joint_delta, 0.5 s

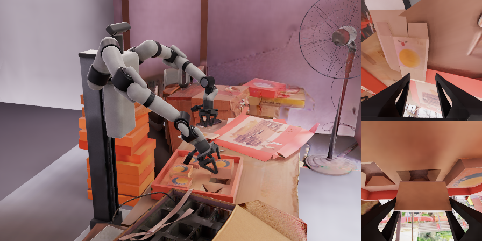R joints -64 41 -84 -71 -80 -17 -13, 555 -232 85, 58 9 -81, -9 99 5, 80. L joints -29 74 -42 -108 -108 -55 10, 369 289 64, 11 -30 -95, 35 90 -24, 51. Camera 906 -1661 824, -32 88 -34, 94 34 0

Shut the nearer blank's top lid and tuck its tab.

R500500500500500500500497 L503500497498493504499501
